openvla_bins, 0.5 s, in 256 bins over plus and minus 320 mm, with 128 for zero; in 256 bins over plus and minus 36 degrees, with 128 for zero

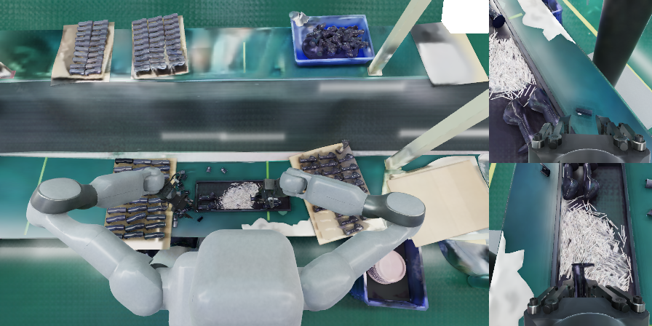R 52 165 1232, -41 33 85, -6 -94 34, 17. L -230 233 1227, 49 58 65, -52 79 -32, 38. Camera 1285, -1 -33 -94

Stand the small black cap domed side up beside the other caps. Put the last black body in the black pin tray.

105 122 131 129 129 131 0 127 127 129 131 152 164 111
